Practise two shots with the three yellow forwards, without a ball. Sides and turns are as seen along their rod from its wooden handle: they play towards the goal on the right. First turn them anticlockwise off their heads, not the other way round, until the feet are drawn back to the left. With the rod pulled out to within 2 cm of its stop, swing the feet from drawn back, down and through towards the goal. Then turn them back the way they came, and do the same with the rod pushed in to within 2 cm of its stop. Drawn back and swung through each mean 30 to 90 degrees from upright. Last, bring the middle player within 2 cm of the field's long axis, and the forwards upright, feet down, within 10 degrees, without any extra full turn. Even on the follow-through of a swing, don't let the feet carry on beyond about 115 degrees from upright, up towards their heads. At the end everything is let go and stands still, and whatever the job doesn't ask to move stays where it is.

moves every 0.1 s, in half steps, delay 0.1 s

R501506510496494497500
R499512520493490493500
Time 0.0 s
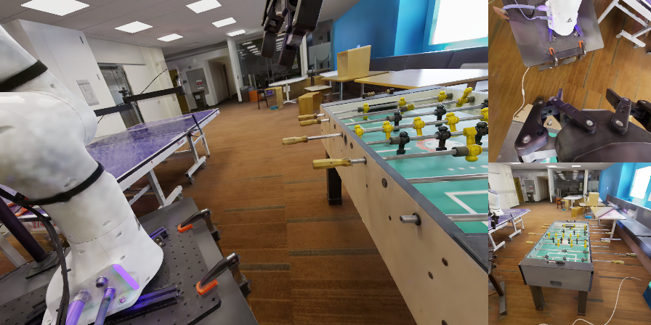C524 R510501342464592517483476596088e416424320

R500526542484478486500
R500536559477468479500
R497548578468454469500
R493556592465448463500
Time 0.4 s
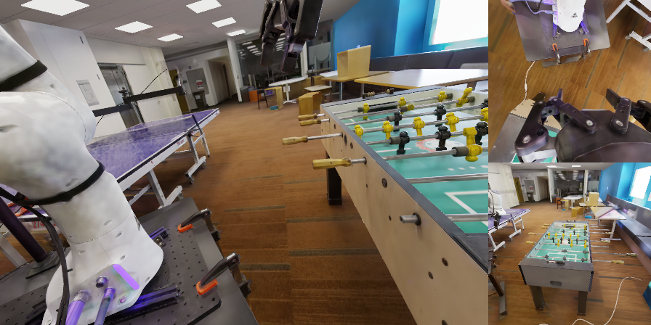C524 R510505348468594507472484595088e416424322

R490560596462444458500
R490562596462444458500
R493562592462444456500
R497564591462444456500
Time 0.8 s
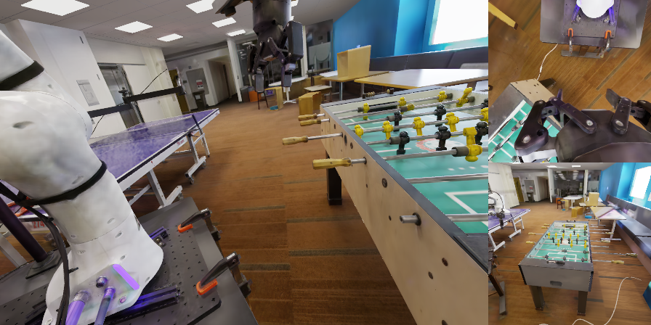C524 R510517367491597478441513580088e414424325

R503566589462444456500
R507568592462444458500
R513574593463444460500
R516578597463442460500
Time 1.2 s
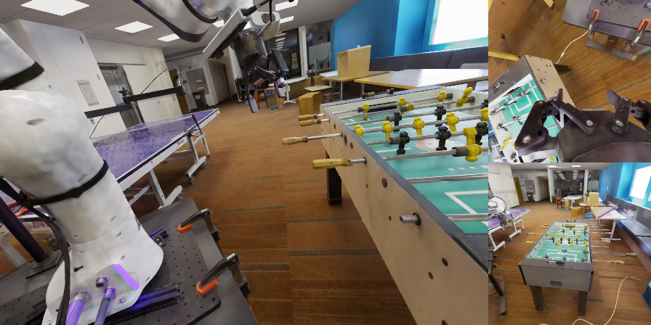C524 R509525379517591462427538557088e414424329

R518582598463442460500
R518584598463444460500
R520588598465444463500
R522590600465444463500
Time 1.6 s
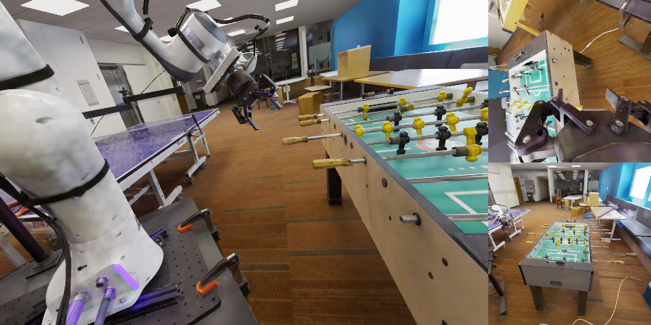C524 R511538395552572454426564518088e423425340

R526596599465444463500
R529598597465444463500
R533598592463444462500
R538600590463446460500
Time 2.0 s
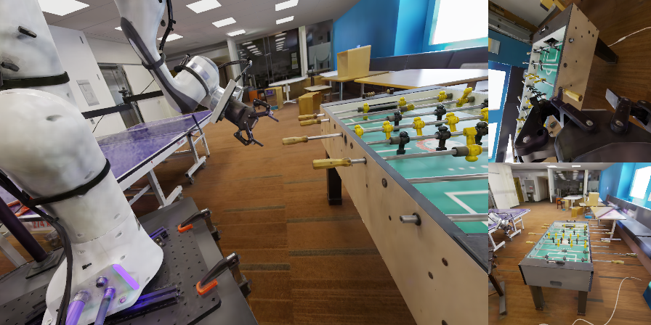C524 R514553407577552463439577482088e435431354

R539594578467450463500
R538590570473456466500
R535570551480466473500
R531552539485476478500
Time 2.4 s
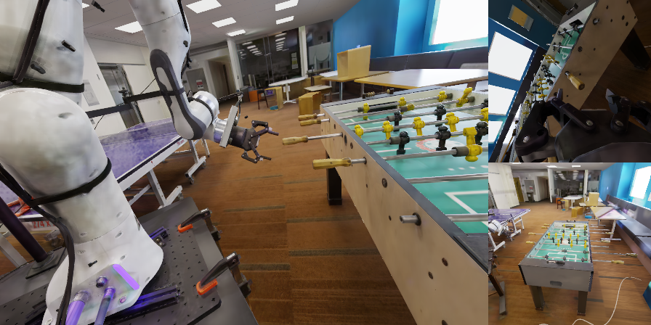C524 R517567416591534477460580455088e445441368

R524524530492486485500
R519506523497492490500
R514492518501496492500
R512488514503498494500
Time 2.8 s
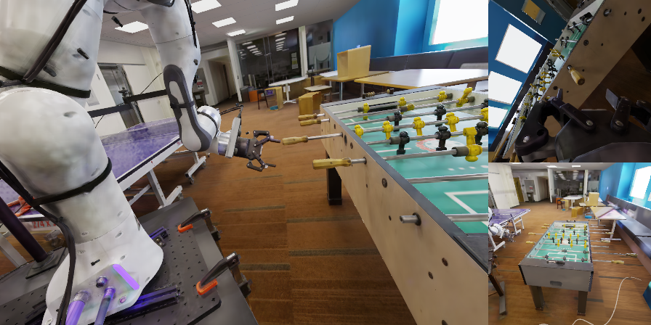C524 R519572418594529481465579450088e448446374

R510488512503498494500
R508488511503498494500
R507490507
R503494505
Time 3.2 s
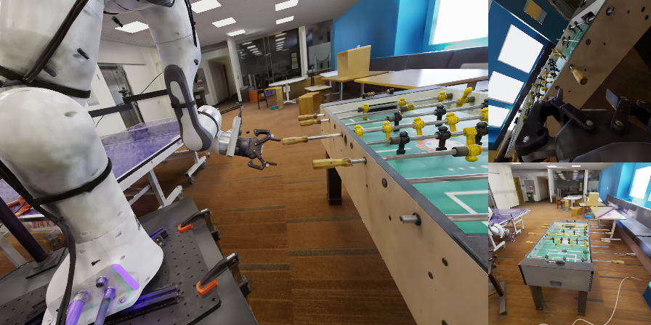C524 R520571419594528482467580450088e448446374

hold
hold
hold
hold
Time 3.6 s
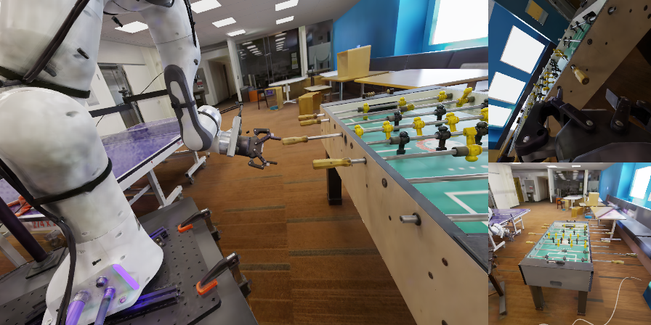C524 R520570419595527482468581450088e448447375

R514514498513502494500
R527528496524504487500
R558556490548508475500
R583580488565510467500
R607594485576512460500
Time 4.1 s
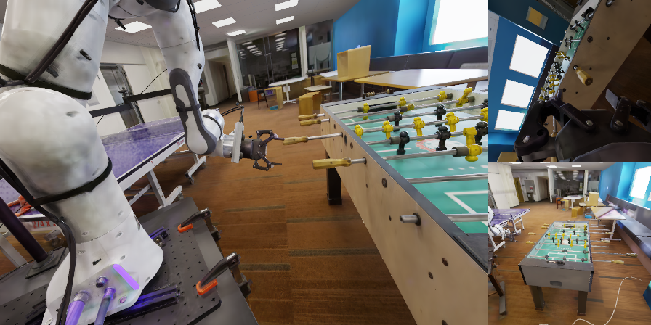C524 R526572418596521485475590465088e451451377

R622598483581512459500
R623582485574512462500
R621564487569512467500
R602542490552510475500
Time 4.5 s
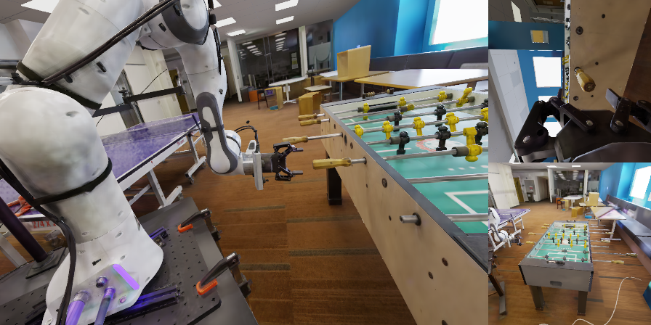C524 R543583415599506486494600504088e460466384

R584524492539508483500
R557516494523506491500
R539512495512504498500
R521510497506504501500
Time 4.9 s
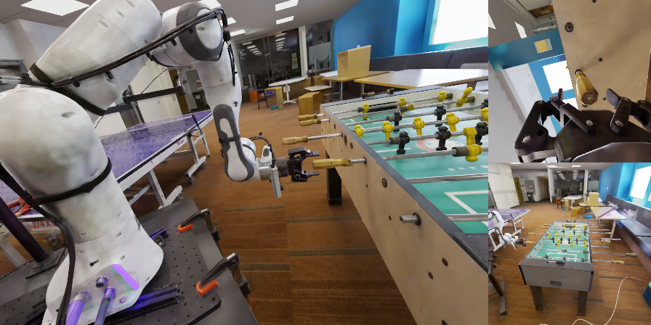C524 R556586414599499484505597525088e465475385

R509510495
R505512495
R503514492
R501514492
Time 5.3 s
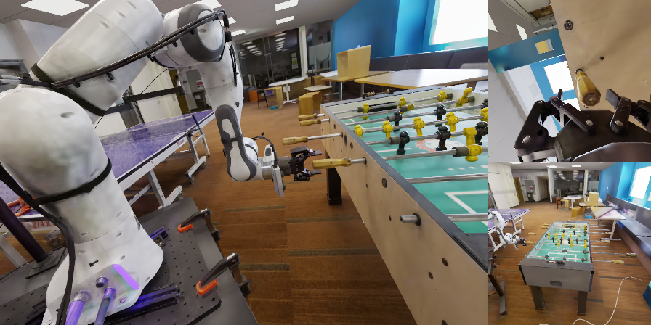C524 R557585414599498483506596526088e466476385

R501514492
R501512494
R501510496
R500508498
R500506500
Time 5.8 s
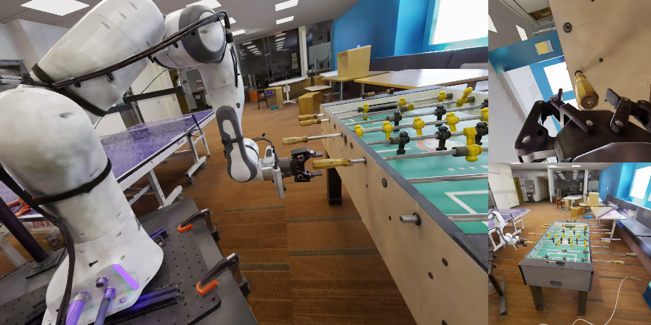C524 R557586413598499483506596526088e466476385

hold
hold
hold
hold
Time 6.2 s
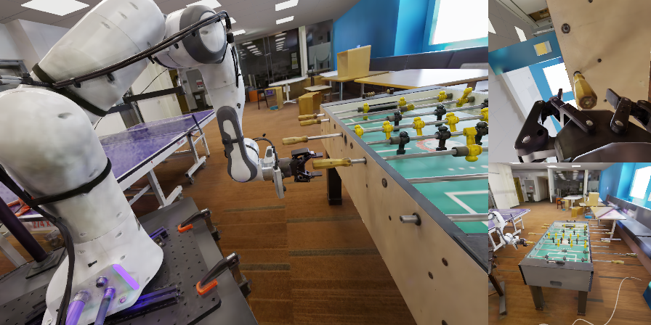C524 R557587413598500482505596527088e467477384

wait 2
R500498500498500500460
R500498500498500500460
R500498500498500500460
R500498500498500500460
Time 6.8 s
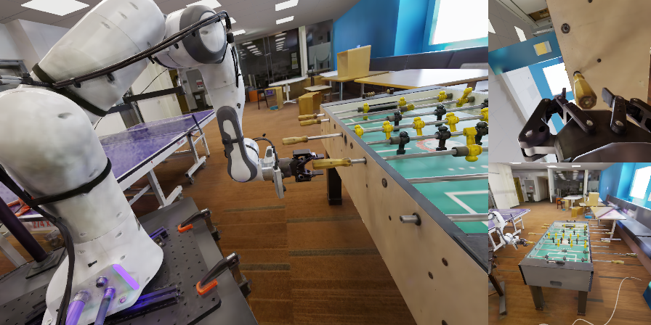C524 R557587413598500482504596526065e467477384

R500498500498500500460
R500498500500500500460
R500498500500500500460
R498500500500500502463
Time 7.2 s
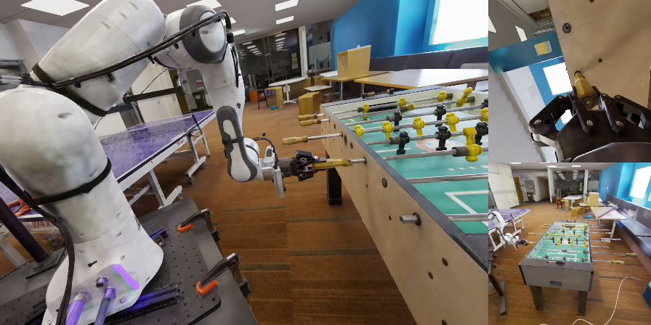C524 R557587413598500482505597525036e467477384

R498500500500500502463
R498500500500500502463
R477502505475500507490
R454504508450500511490
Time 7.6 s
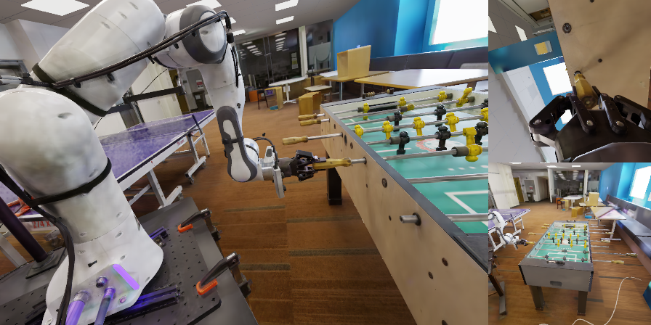C524 R557587413598500482504597522037e466476385

R411504516413500516490
R367504524388500522490
R332504531371498526490
R313504534363498527490
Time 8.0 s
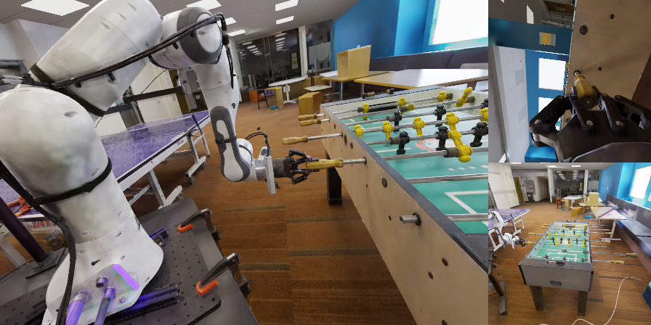C524 R548587415598500481496598480037e462476388

R307504533361496529490
R311504534359496528490
R330504528365498529490
R347502527369498528490
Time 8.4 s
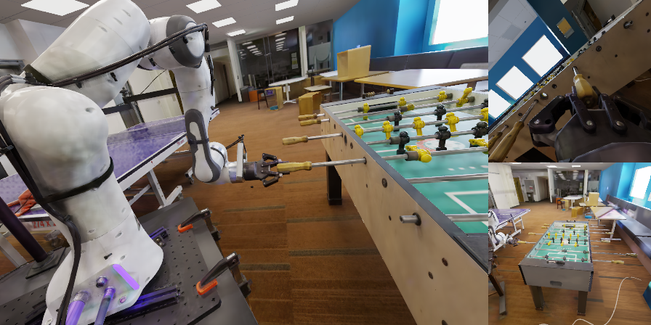C524 R518587420598499481484550415037e449474396

R384502520392498523490
R413502514411498518490
R451500507446498512490
R473500502471498506490
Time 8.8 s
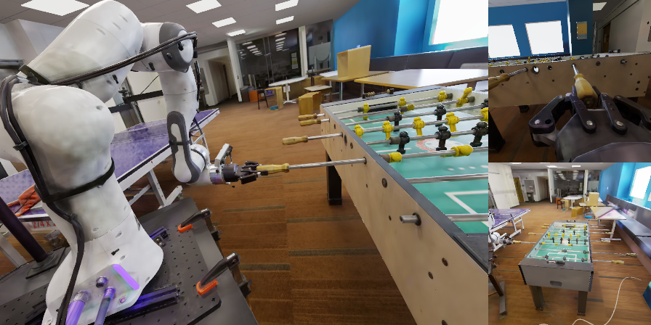C524 R505588423598500481481505402037e442474399

R486500500488498502490
R490500501
R490500501
R490500501
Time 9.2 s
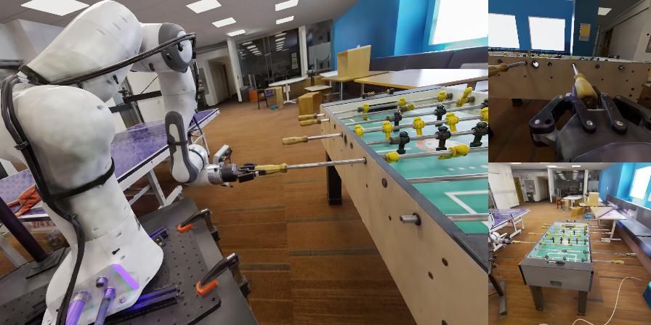C524 R503588423598500481481495402037e441474399

R490500501
R490500501
R490500501469498506490
R490500501438498511490
R490500501402498518490
R490500501419498515490
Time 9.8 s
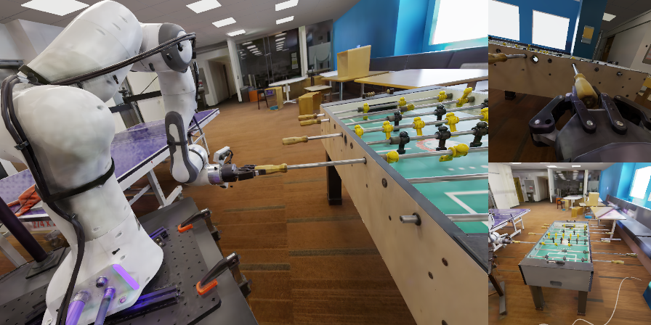C524 R503588423598500481482469407037e441474399

R492500501405498517490
R492500501427498514490
R494500501407498517490
R494500501428498512490
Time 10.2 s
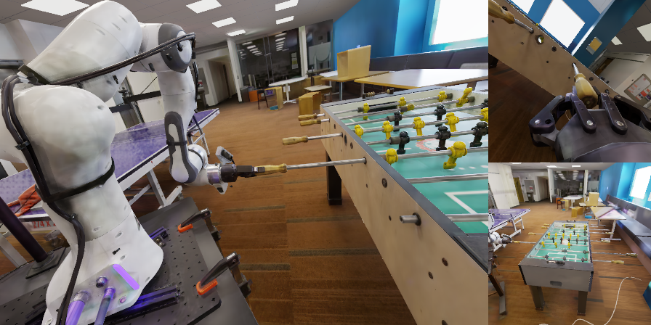C524 R503588423598500481486434426037e440474399

R496500501409498515490
R495500503428498512490
R497500504409498515490
R497500504428498512490
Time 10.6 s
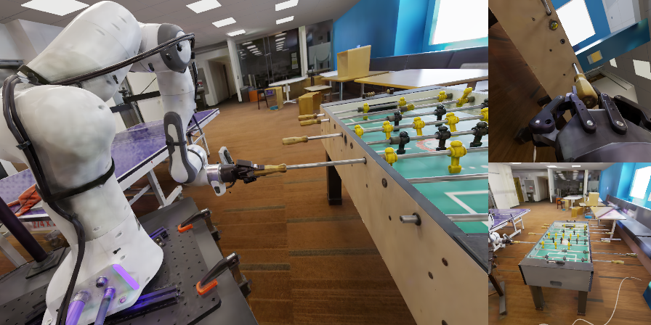C524 R502588423598500481493407465037e440474399

R497500504409498517490
R497500504428498512490
R499500504423498513490
R499500504419498515490
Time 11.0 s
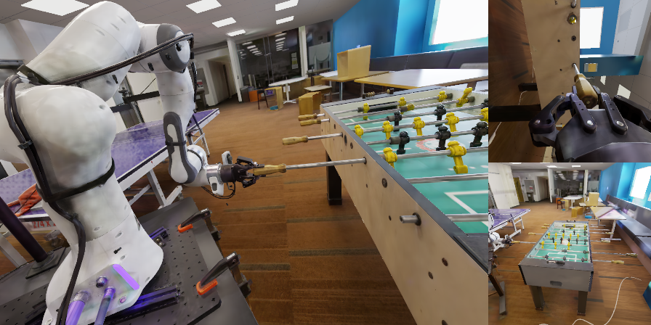C524 R502588423598500482501400505037e439474399

R512500502456498508490
R524500499500498500490
R566500491550498491490
R605500485585498484490
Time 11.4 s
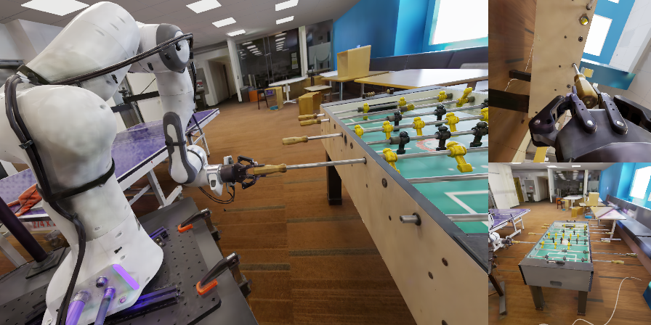C524 R503587423598500482503402519037e439474399

R647500476616498478490
R674500472637498475490
R688498470647498473490
R688498468651500473490
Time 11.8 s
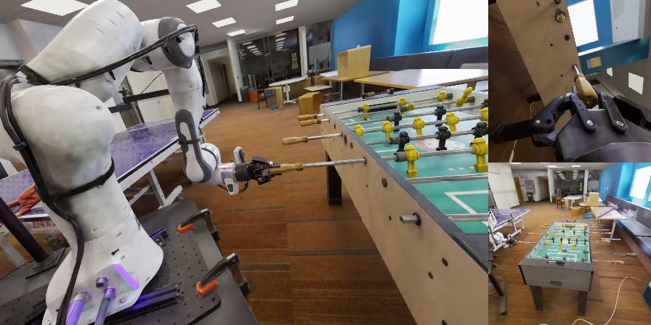C524 R524588419598500482492411456037e447474396

R678498471651500473490
R665498473650500471490
R632498478627500474490
R604498482607500475490
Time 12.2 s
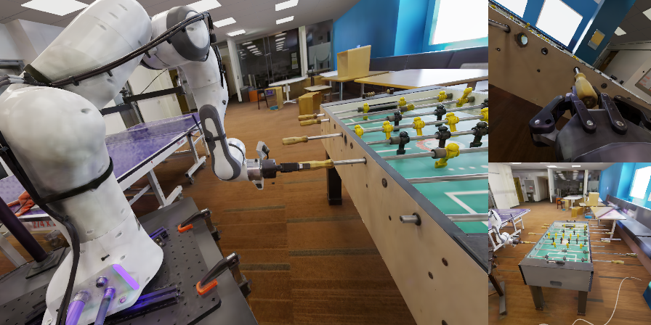C524 R546588415598502482484457411037e457474391

R566498489569500482490
R537498495540500486490
R523498497521500491490
R516498498513500492490
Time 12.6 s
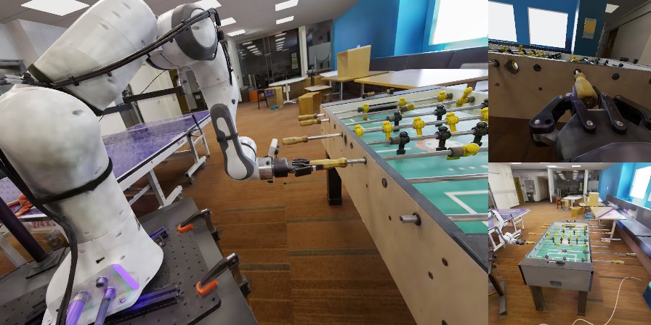C524 R554588414598503482482490402037e461475388

R516498498511500493490
R516498498509500493490
R516498498507500493490
R514498498503500494490
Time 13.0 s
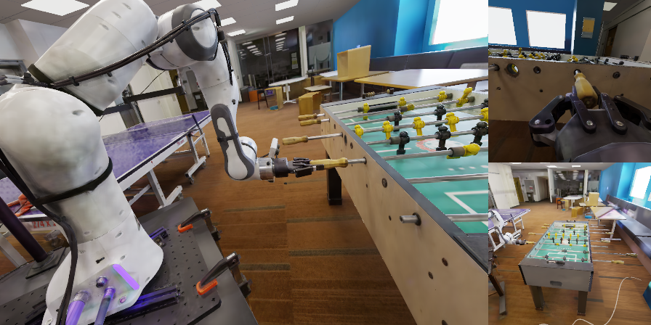C524 R555588414598502482482494402037e461475388

R508498499
hold
hold
R496500501
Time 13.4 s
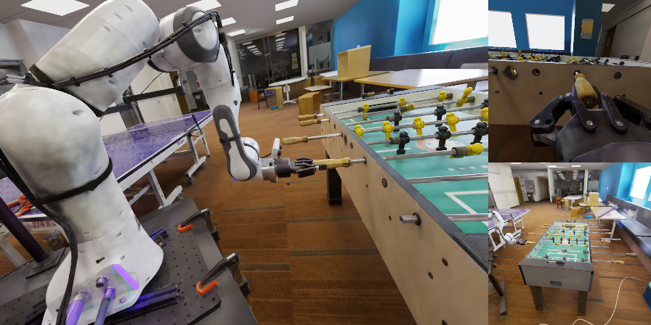C524 R557588413598500482482496402037e462477389

R496500501
R496500501
R496500501
R496500501
R496500501469500506490
R496500501436500511490
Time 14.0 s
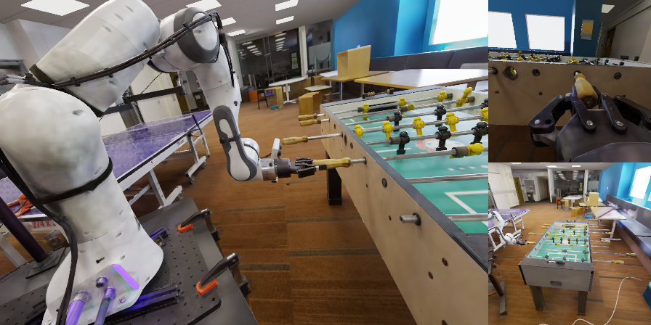C524 R557587413598500482482493402037e462477389

R496500501392500521490
R496500501371500524490
R496500501394502521490
R496500501383504526490
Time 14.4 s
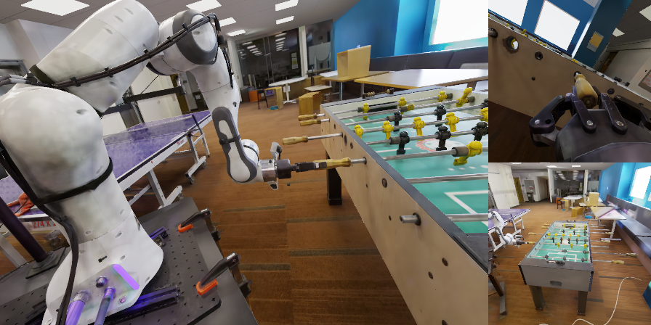C524 R557587413599498483485443419037e460478391

R496500501375506527490
R496500501396506524490
R495500503385506526490
R495500503375506527490
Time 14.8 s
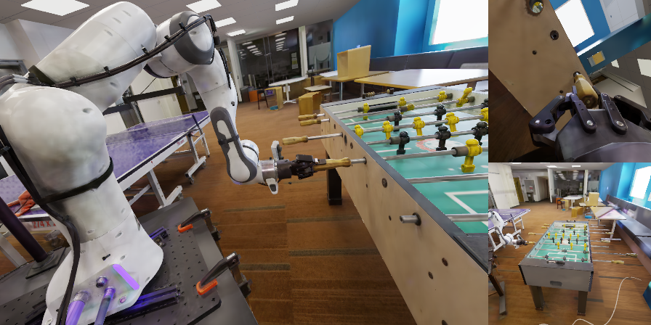C524 R557587413599498484491408462037e457478393

R495500503396504524490
R495500503404504521490
R495500503406504521490
R483502506447504515490
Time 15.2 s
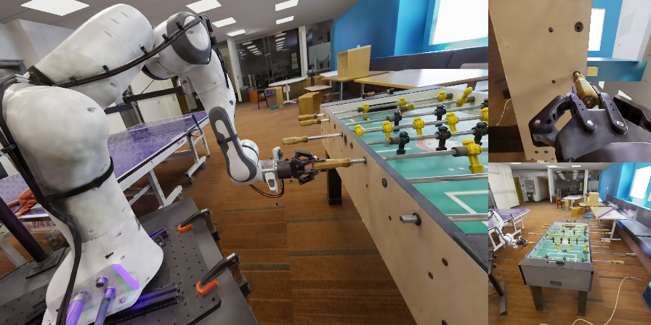C524 R557587413599498484500401513037e455478394

R473502508493504507490
R433502517545502498490
R396502522578502491490
R361502529599500488490
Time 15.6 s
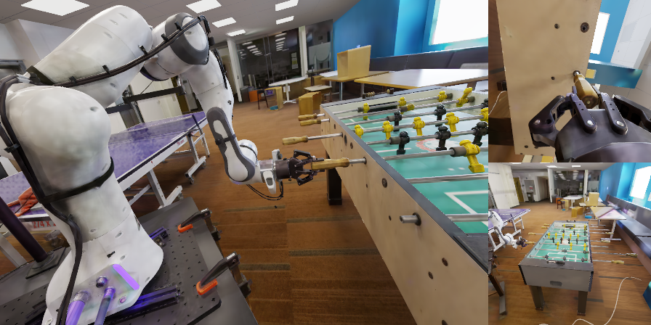C524 R553587414598497482498400503037e452478395

R340502532607500487490
R356502530594498491490
R381502524580498493490
R427502516551498499490
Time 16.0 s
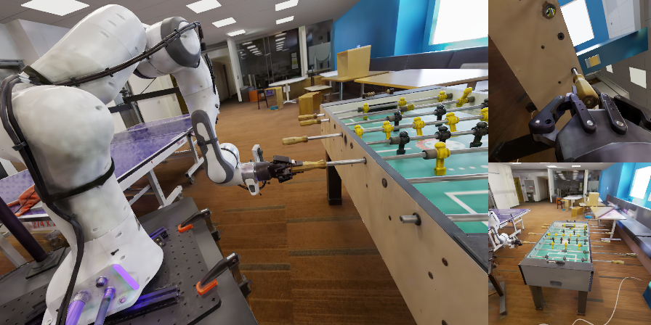C524 R535587417598496482489409459037e447477397

R460502509528500504490
R481502505513500508490
R487502504507502509490
R487502504505502509490
